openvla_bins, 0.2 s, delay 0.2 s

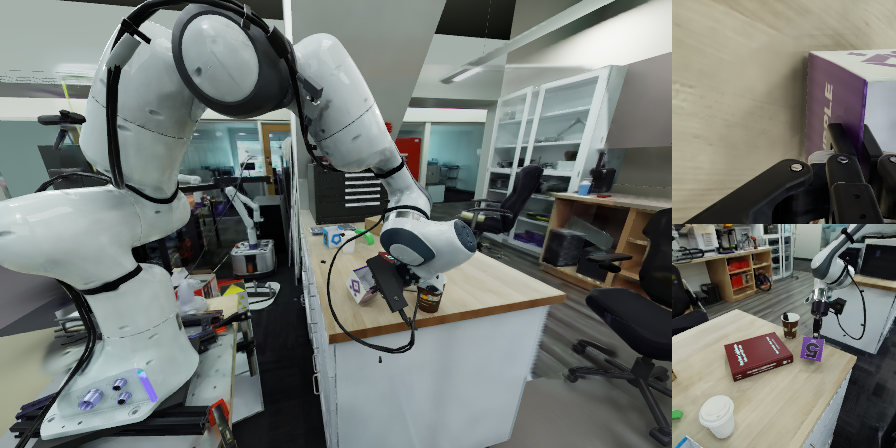R 121 203 689, -38 53 76, -40 -83 38, 8. Camera 455, -2 -96 -28

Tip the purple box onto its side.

130 133 127 128 128 129 42
